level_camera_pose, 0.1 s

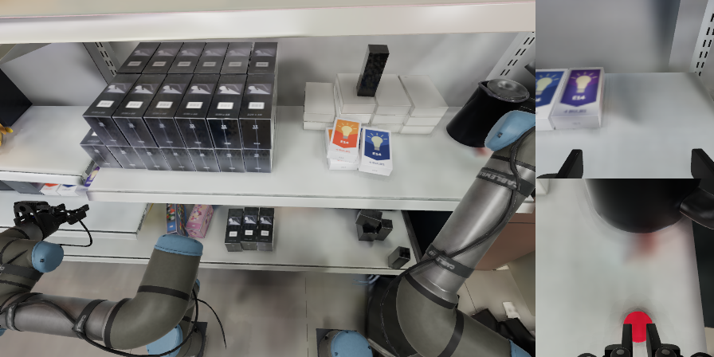R 605 530 418, 2 91 41, 100 0 -5, 15. L -727 763 472, 5 53 85, 100 -1 -6, 88. Camera 1187, -3 80 61, 100 3 0
R651633354502591541600500495015 L318691368505553585600499494088

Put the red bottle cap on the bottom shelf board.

R651633355502591541600500495052
